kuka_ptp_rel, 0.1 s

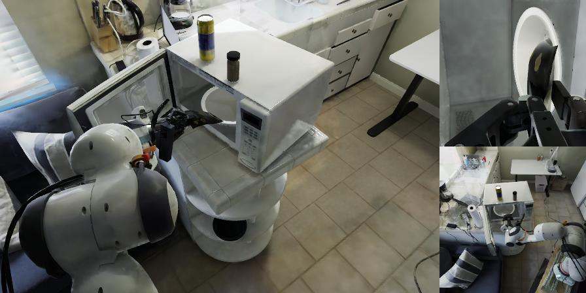R joints 17 14 -7 -117 -95 123 36, 696 -47 156, 61 -74 -29, -20 21 -96, 18. Camera -57 -133 864, 66 -2 -75, -3 -100 -1

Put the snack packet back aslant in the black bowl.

PTP_REL {A1 1.18, A2 -2.05, A3 1.40, A4 -2.92, A5 0.18, A6 -0.70, A7 0.85}
GRIP(17.9)
